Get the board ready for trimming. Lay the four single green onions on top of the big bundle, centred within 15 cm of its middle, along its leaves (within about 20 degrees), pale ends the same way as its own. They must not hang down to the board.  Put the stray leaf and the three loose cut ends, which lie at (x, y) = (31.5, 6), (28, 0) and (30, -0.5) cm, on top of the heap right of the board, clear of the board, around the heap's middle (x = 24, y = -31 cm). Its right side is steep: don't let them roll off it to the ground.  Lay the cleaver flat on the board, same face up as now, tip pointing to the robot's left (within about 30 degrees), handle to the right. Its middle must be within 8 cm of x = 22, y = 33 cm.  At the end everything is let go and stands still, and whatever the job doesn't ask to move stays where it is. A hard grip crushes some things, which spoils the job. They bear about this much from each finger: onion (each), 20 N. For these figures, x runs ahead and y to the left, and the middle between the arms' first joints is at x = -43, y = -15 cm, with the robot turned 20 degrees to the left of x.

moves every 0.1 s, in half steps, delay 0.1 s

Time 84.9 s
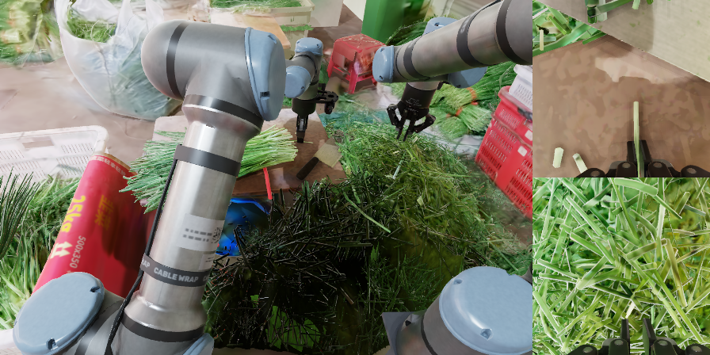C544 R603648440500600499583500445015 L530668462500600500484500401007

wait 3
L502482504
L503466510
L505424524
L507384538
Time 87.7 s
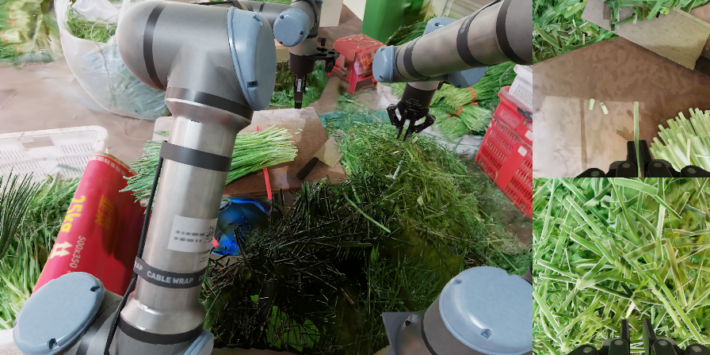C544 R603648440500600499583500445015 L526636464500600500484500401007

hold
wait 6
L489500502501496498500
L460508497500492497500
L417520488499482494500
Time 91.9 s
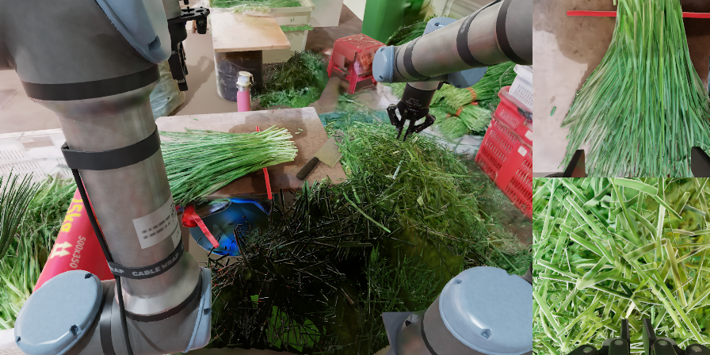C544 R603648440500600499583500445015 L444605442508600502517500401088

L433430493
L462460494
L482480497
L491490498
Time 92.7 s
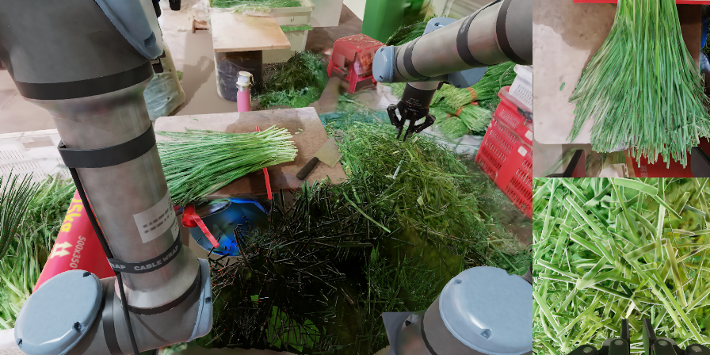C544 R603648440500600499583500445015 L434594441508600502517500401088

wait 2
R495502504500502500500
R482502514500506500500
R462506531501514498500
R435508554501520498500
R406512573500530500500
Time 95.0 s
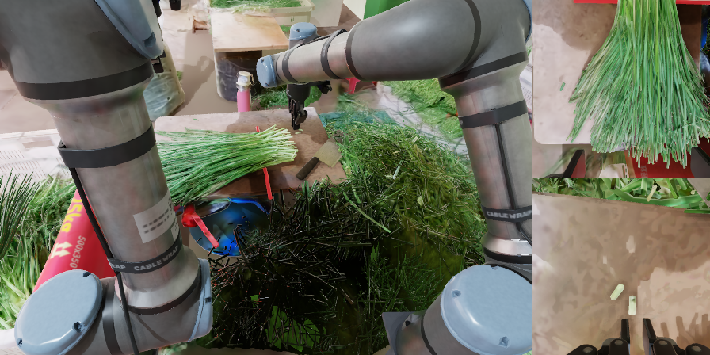C544 R525662474500600500525500403015 L434594441508600502517500401088

R490504500
R496502499
hold
hold
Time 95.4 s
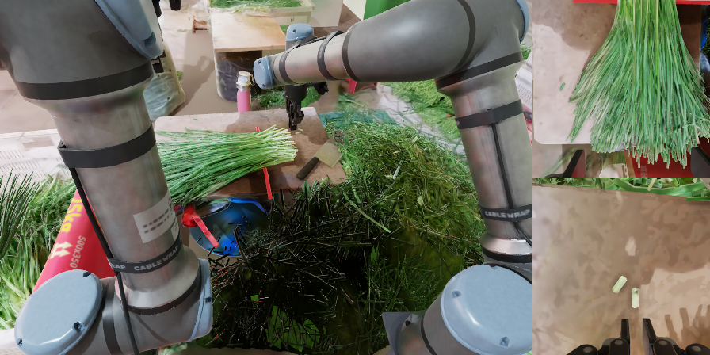C544 R523663474500600500524500403015 L434594441508600502517500401088

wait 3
R509508502500484500500
R520514503500470500500
R529520504500456500500
R538524506500446500500
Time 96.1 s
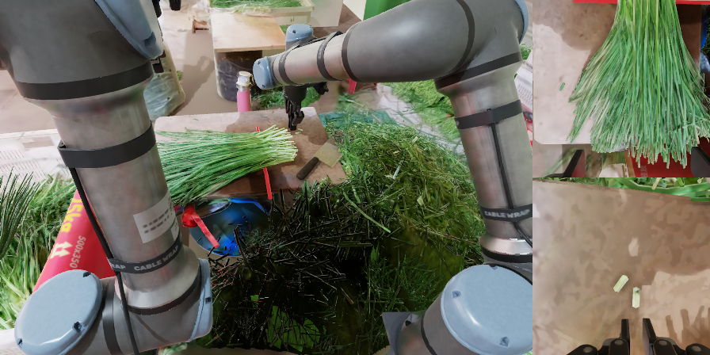C544 R524663474500600500529500404015 L434594441508600502517500401088

R532528504500456500500
R523532502500470500500
R514526501500482500500
R509520502500492500500
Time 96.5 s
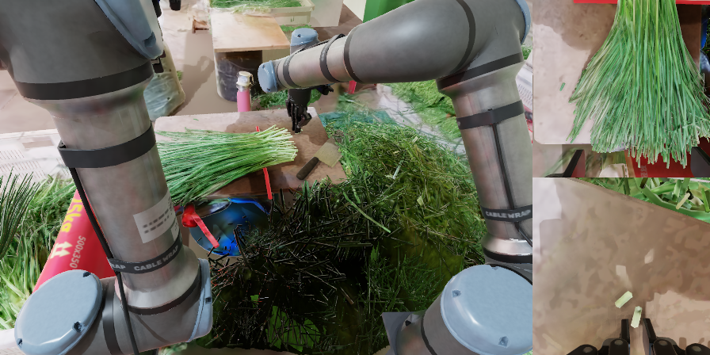C544 R527666474500600500546500411015 L434594441508600502517500401088

R507512500
R504506501
R504504501
R503502500
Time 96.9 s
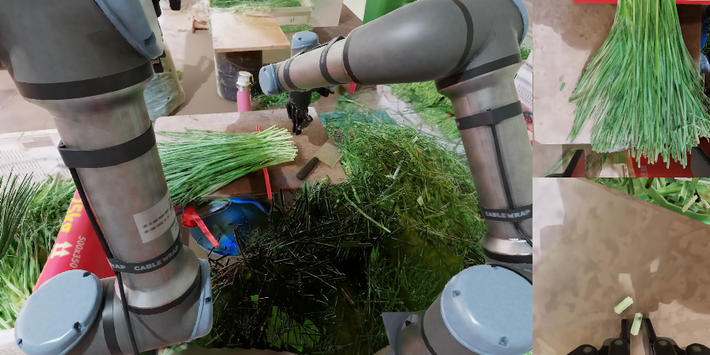C544 R528668474500600500548500412015 L434594441508600502517500401088

R503502500500500500487
R503500500500500500487
R503500500500500500487
hold
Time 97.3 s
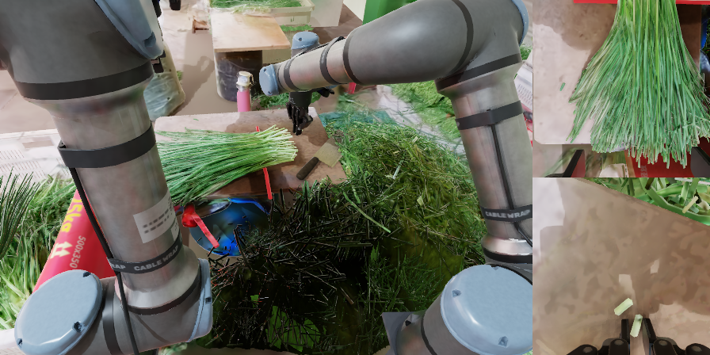C544 R528668475500600500548500412011 L434594441508600502517500401088

R501500498498500499495
hold
hold
hold
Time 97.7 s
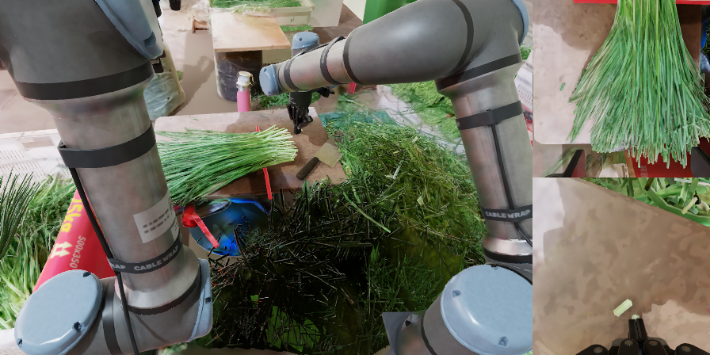C544 R528668474500600500548500412003 L434594441508600502517500401088

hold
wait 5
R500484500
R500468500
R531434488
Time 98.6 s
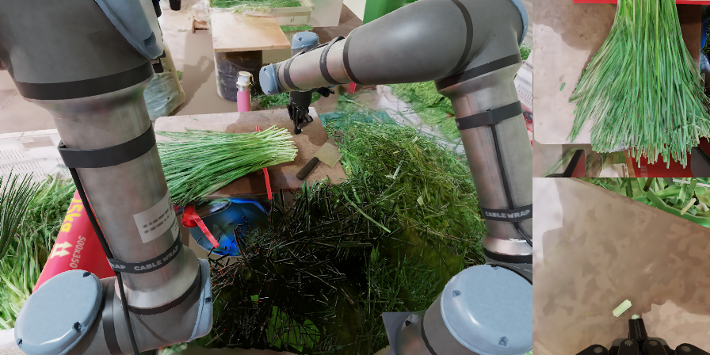C544 R528668474501600499548499412003 L434594441508600502517500401088

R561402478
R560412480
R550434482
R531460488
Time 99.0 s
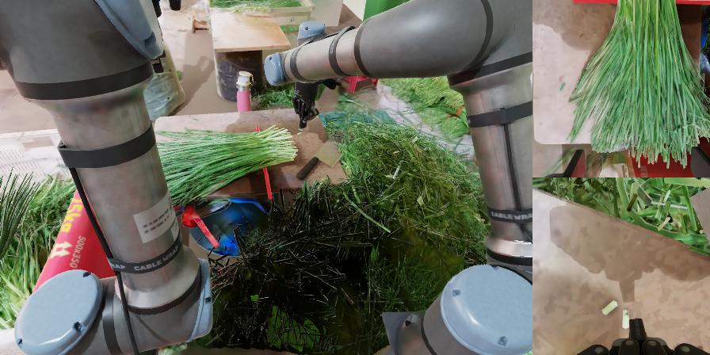C544 R533660473501600499548499412002 L434594441508600502517500401088

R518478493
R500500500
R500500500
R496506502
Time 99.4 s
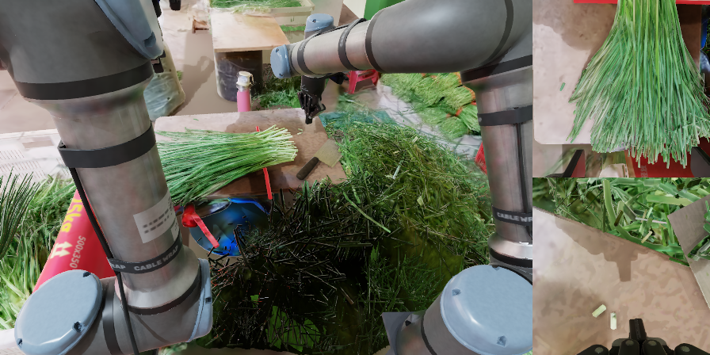C544 R537656471501600500548499412002 L434594441508600502517500401088

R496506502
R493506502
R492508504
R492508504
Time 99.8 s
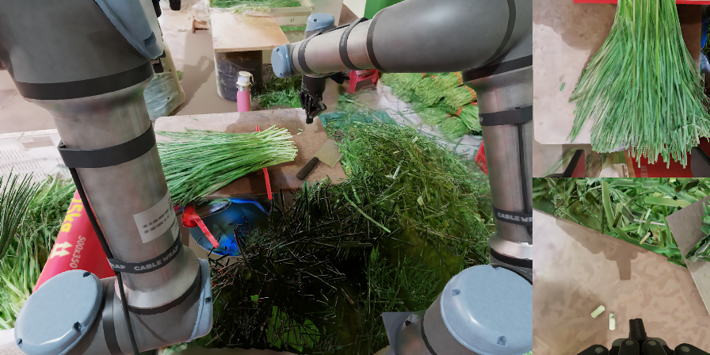C544 R537655471501600500548499412002 L434594441508600502517500401088

R492510504
R492510504
R482516507500500500514
R476522509500500500513
R470526510500500500513
R470526510500500500513
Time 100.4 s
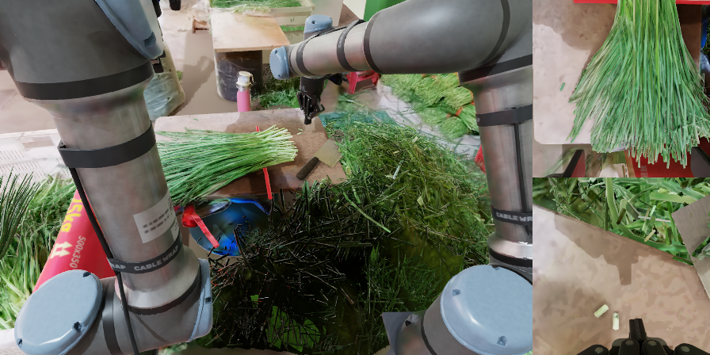C544 R535657472501600500548499412006 L434594441508600502517500401088

R470526510
R473524510
R474522508
R478520506
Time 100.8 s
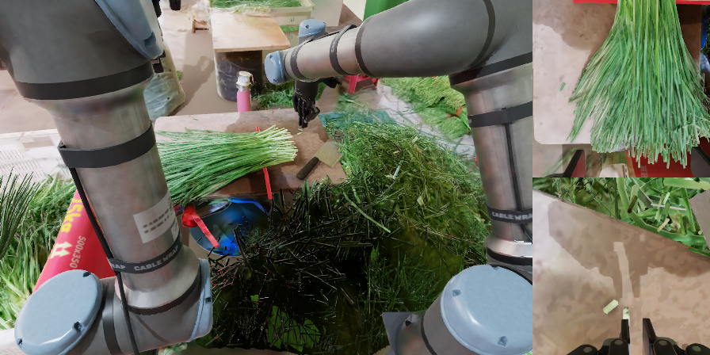C544 R532660473501600500548499412015 L434594441508600502517500401088

R485520504
R490520503
R494520501
R497518500
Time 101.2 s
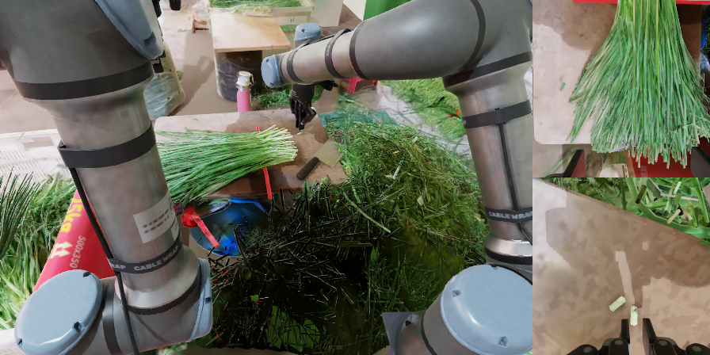C544 R530663474501600500548499412015 L434594441508600502517500401088

R500518500
R501516498
R501516498
R501514498
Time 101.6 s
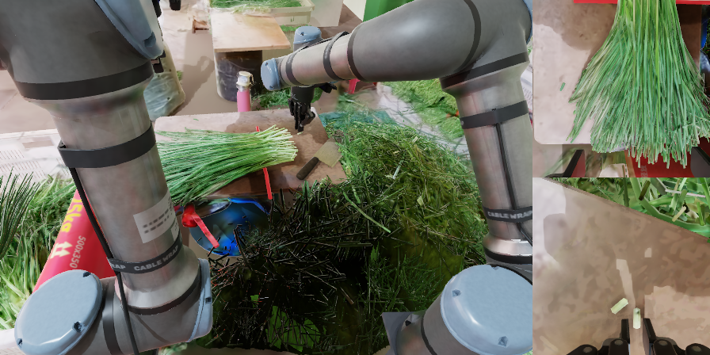C544 R529665474500600500548500412015 L434594441508600502517500401088

R501514498
R501512498
R502510497
R502508497
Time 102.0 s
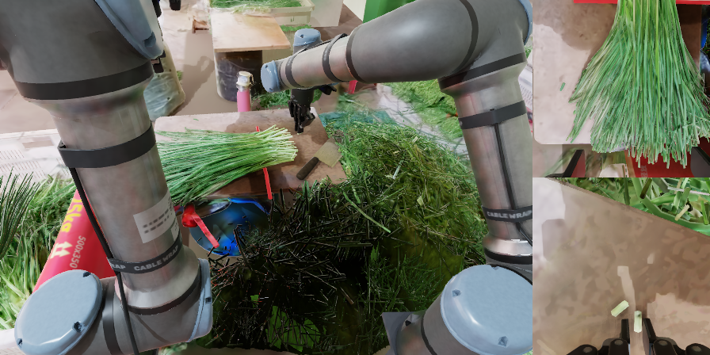C544 R529666474500600500548500412015 L434594441508600502517500401088

R502508497
R502508497
R501508498
R501508498
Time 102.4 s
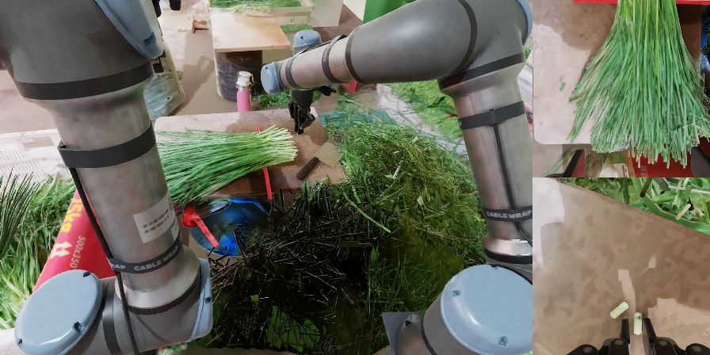C544 R529667474500600500548500412015 L434594441508600502517500401088

R501508498
R501508498
R502508497
R502508497
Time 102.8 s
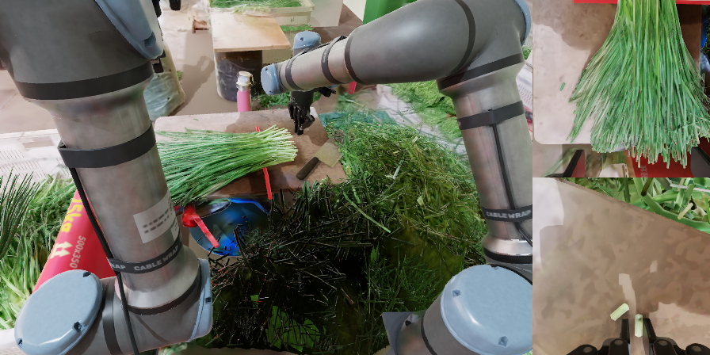C544 R529668474500600500548500412015 L434594441508600502517500401088

R502508497
R501508496
R504506495
R504506495
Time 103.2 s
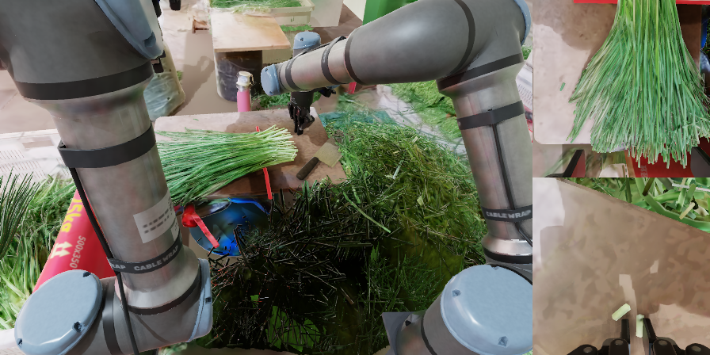C544 R529668475500600500548500412015 L434594441508600502517500401088

R502506494
R502506494
R502506494
R502506494
R502506494
R502506494
R502506494
R502506494
R502506494
R502506494
R502506494498500499487
R502506494498500499487
R502506494498500499487
R502506494
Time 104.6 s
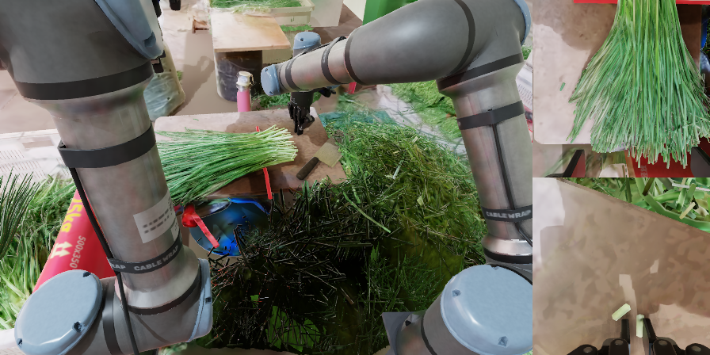C544 R529668475500600501548500412011 L434594441508600502517500401088

R505506494498500499495
R504504495
R504504495
R504504495
R504504495
R504504495
R504504495
R504504495
R504504495
R504504495
R504504495
R504504495
R504504495
R504504495
R504504495
R504504495
R504504495
R504504495
R504504495
R504504495
R504488495
R504472495
R536438482
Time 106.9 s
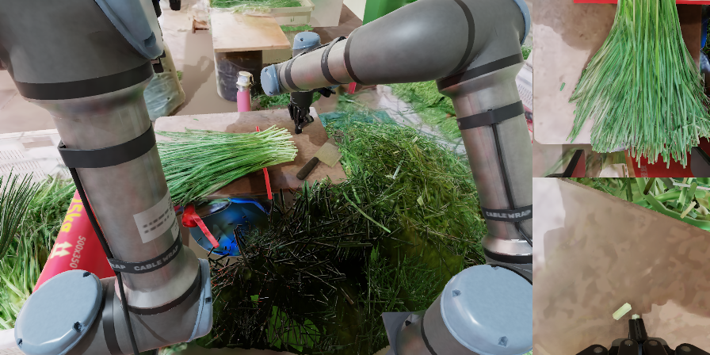C544 R529668475500600500548500412003 L434594441508600502517500401088

R566406474
R565412476
R554436480
R535460486
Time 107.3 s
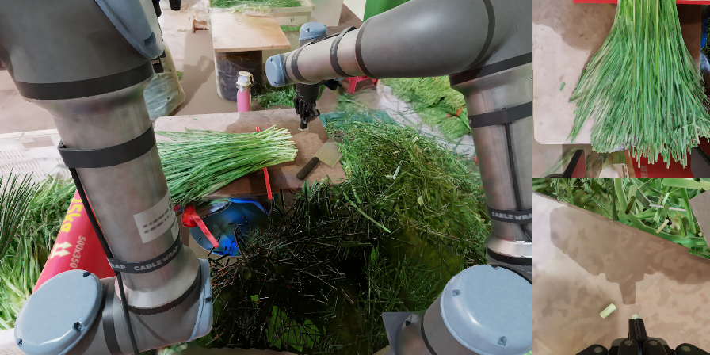C544 R534660473501600500548500412003 L434594441508600502517500401088

R519478491
R511488496
R508492496
R505494496
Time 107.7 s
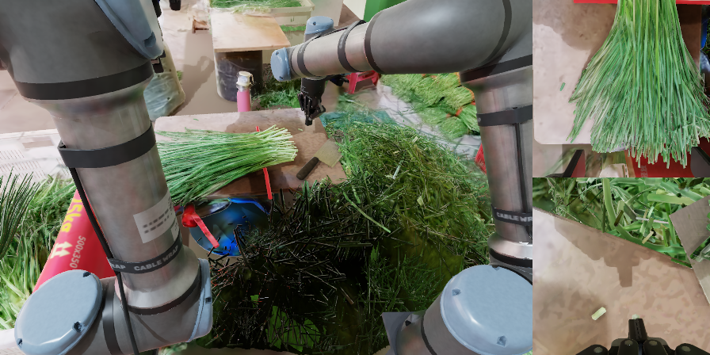C544 R537657471501600500548500412003 L434594441508600502517500401088

R504498498
hold
hold
hold
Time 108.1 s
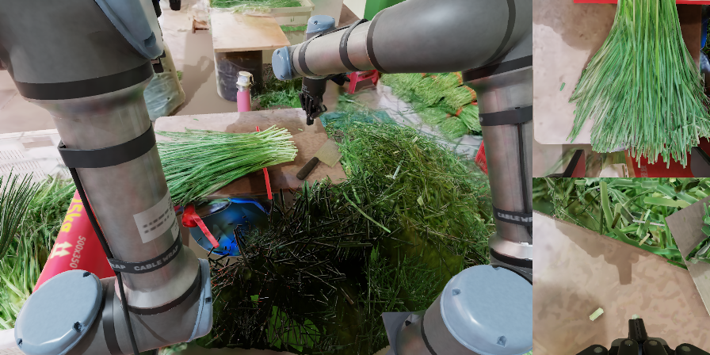C544 R538656471501600500548500412003 L434594441508600502517500401088

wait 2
R531502498500510500498
R616504484500530500498
R729506453500558500498
R713504454500554500498
R786506416500574500498
R720506429500558500498
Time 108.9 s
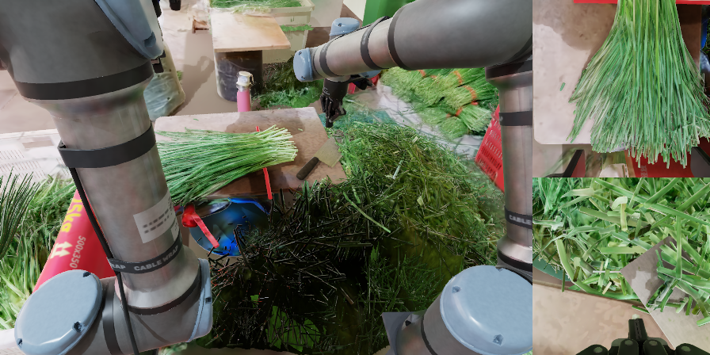C544 R557657468501600500532499405003 L434594441508600502517500401088

R761510392502572501498
R697508412502556501498
R711510390502562501498
R679508396500554500498
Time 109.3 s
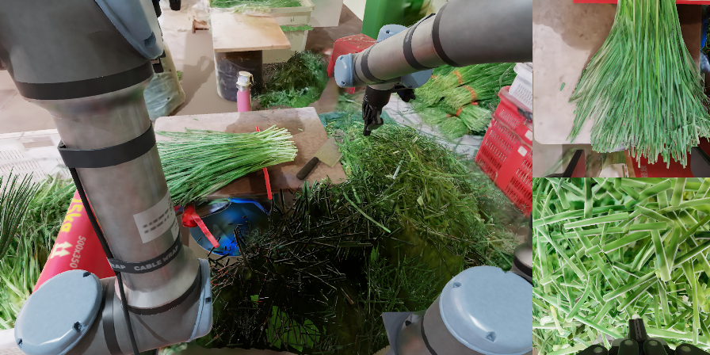C544 R586658457500600500506500400003 L434594441508600502517500401088

R632506419500540500498
R586504444500526500498
R545502469500514500498
R522500484500508500498
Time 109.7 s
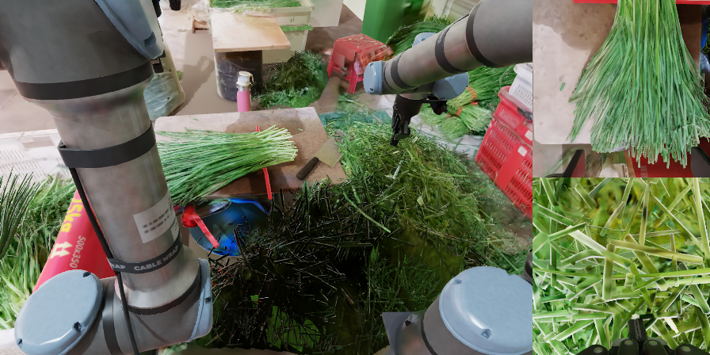C544 R603659447500600500488500401003 L434594441508600502517500401088

R510500493
R505498496
hold
hold
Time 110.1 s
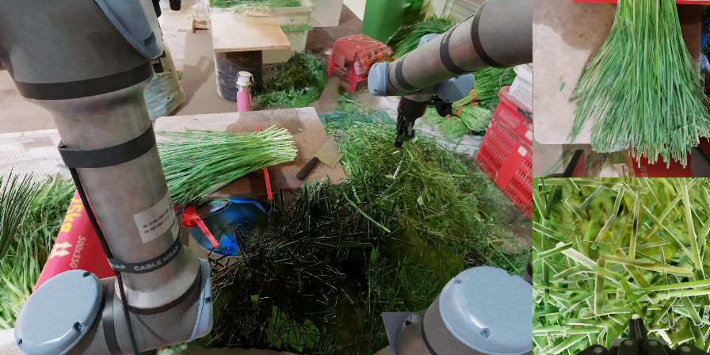C544 R605659446500600500485500401003 L434594441508600502517500401088

hold
R499500502500498500521
R497500500500498500521
R497480500500498500521
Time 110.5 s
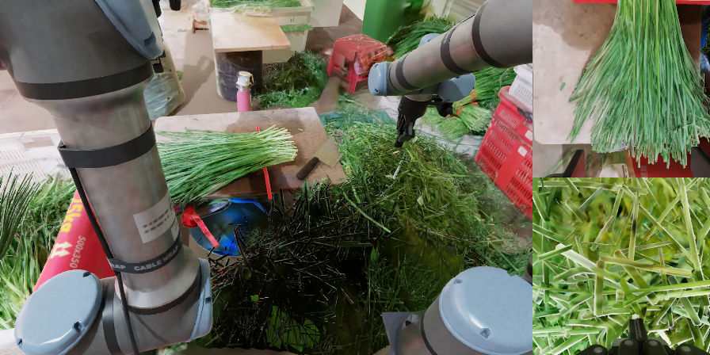C544 R606659446500600500485500401003 L434594441508600502517500401088

R499460502500498500521
R476436512500500500511
R453418523
R455432521
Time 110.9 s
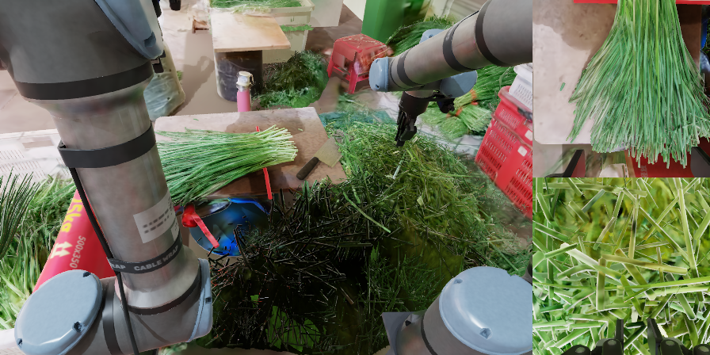C544 R605655446500600500485500401024 L434594441508600502517500401088

R463450517
R477472511
R486486505
R493494502
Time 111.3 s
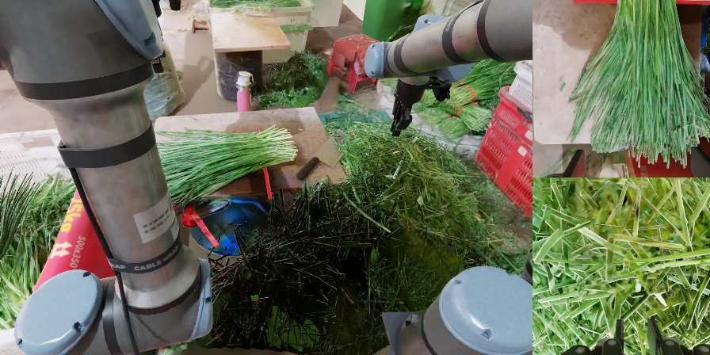C544 R600648448500600500485500401024 L434594441508600502517500401088

hold
R503504500
R504506498
R506506499
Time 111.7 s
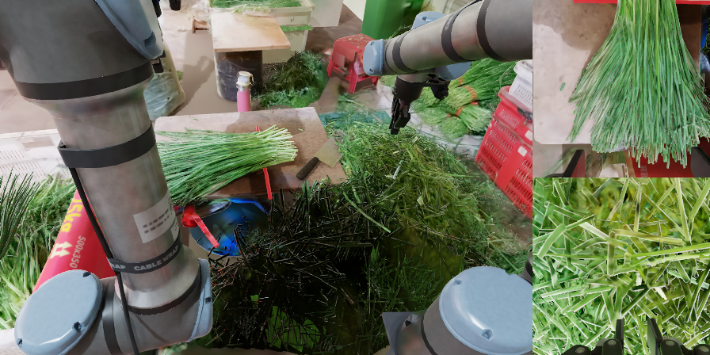C544 R599647448500600500485500401024 L434594441508600502517500401088

R506506499
R504506498
R504504498
hold
hold
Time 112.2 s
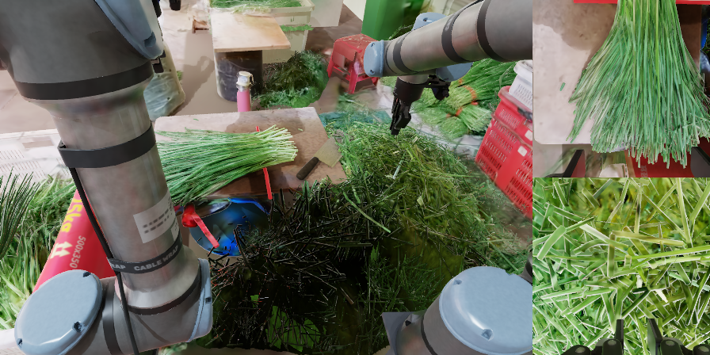C544 R600648448500600500485500401024 L434594441508600502517500401088

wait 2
R482502514
R435508551500506500500
R366518600500512500500
R283532645500520500500
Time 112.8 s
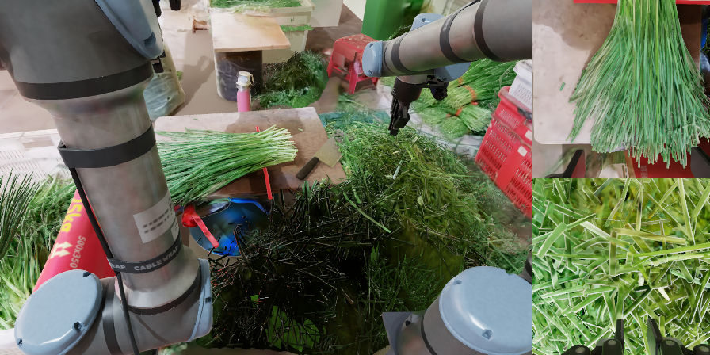C544 R598648450500600500484500401024 L434594441508600502517500401088

R307528626500518500500
R252542637500522500500
R310534598500516500500
R261548602500520500500
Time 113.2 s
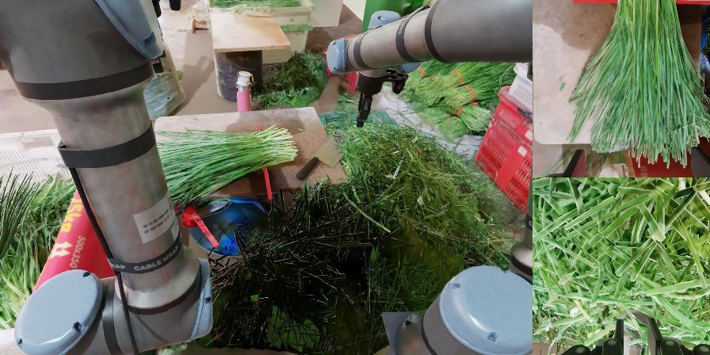C544 R574652466500600500477500403024 L434594441508600502517500401088

R315538572500516500500
R276550571500518500500
R269554560502518501500
R293548548502516501500
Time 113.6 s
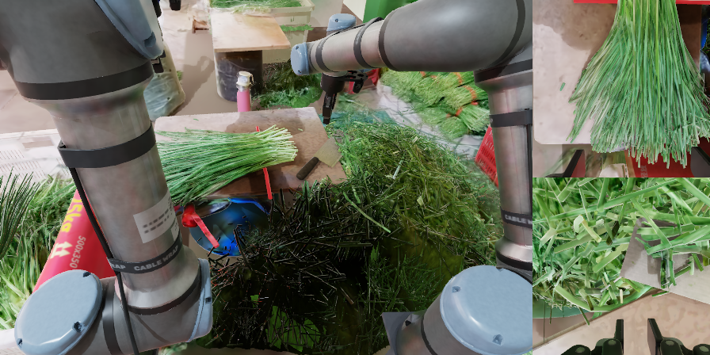C544 R549657476500600499470500405024 L434594441508600502517500401088

R345536532502512501500
R400522518500508500500
R444512508
R472506504
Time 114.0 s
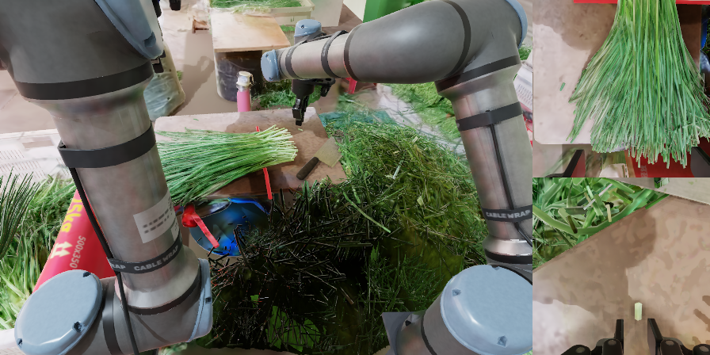C544 R529662481500600500464500407024 L434594441508600502517500401088

R486502502
R492500501
R494500501
hold
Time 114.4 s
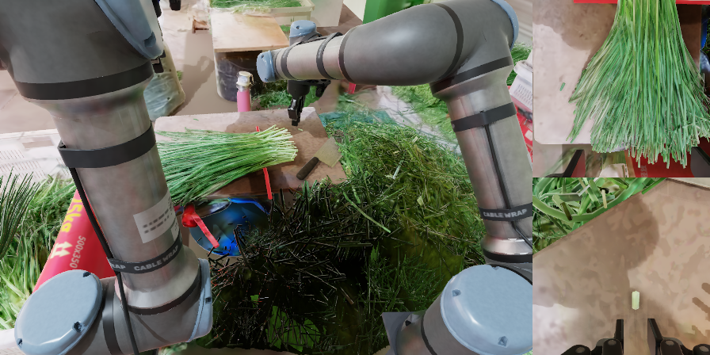C544 R527663481500600500464500407024 L434594441508600502517500401088

hold
hold
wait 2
R512506494500500500492
R522512491500502500492
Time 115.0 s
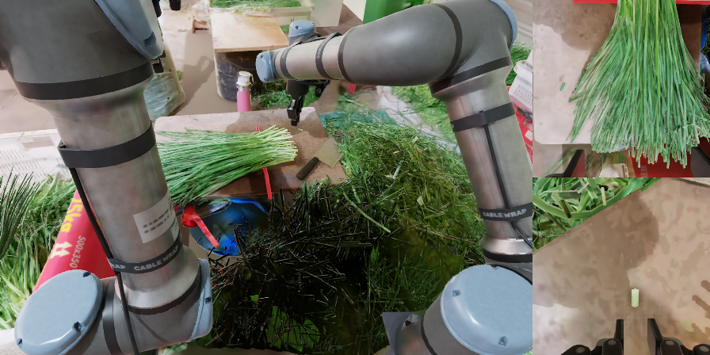C544 R526663482500600500464500407024 L434594441508600502517500401088

R530516487500502500492
R538516486
R534514488
R526520492
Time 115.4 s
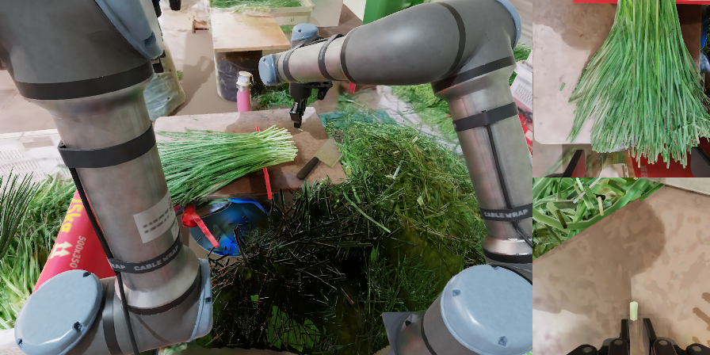C544 R529665480501600499463500407015 L434594441508600502517500401088

R516524495
R510518497
R506514499
R503510500
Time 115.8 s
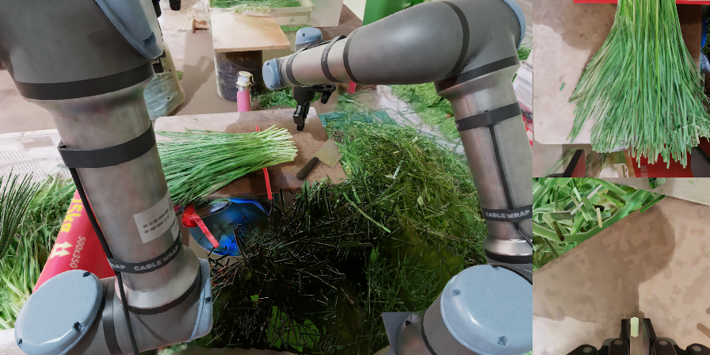C544 R531667479500600500463500407015 L434594441508600502517500401088

R503506500
R503504500
hold
R502502501500502500487
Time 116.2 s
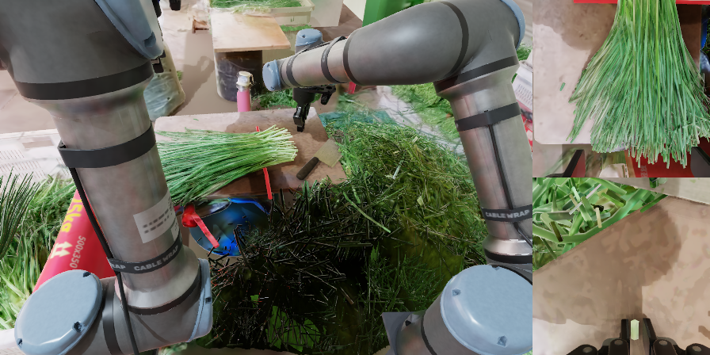C544 R531668479500600500463500407015 L434594441508600502517500401088

R502502501500502500487
R502500501500502500487
hold
R500500500500500500495
